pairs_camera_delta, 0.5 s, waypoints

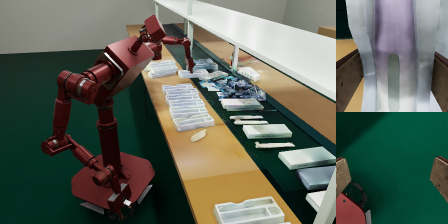R -236 548 1395, 20 90 39, -42 44 -79, 74. L 203 -357 2261, 18 84 52, 17 49 -85, 50. Base. Head 52 65. Camera 854, 0 -88 -47

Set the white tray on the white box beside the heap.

R: rotation rx=+0.0 ry=+0.0 rz=+0.1 | L: position x=+162 y=+31 z=-78 rotation rx=+0.9 ry=+2.7 rz=+0.9 grip=-11 | base forward=+0 left=+0 turn_left=+0.1
